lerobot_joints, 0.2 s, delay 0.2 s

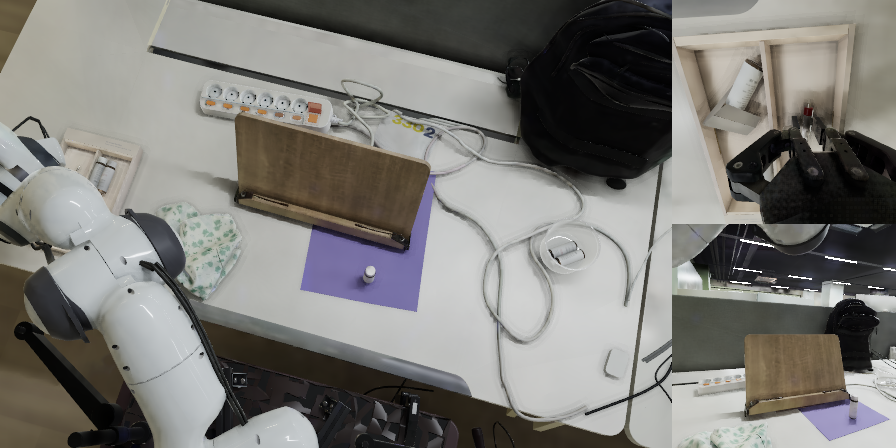R joints 43 61 18 -75 -20 132 70, 397 610 16, -3 -1 -100, 7 100 -1, 26. Camera 119 -118 1322, 29 8 -96, 26 -97 0
{"j1.pos": 43.3, "j2.pos": 61.1, "j3.pos": 18.2, "j4.pos": -74.6, "j5.pos": -20.3, "j6.pos": 132.3, "j7.pos": 70.0, "grip.pos": 29}

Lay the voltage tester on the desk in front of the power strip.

{"j1.pos": 44.3, "j2.pos": 61.2, "j3.pos": 16.9, "j4.pos": -74.7, "j5.pos": -21.0, "j6.pos": 133.9, "j7.pos": 70.9, "grip.pos": 0}
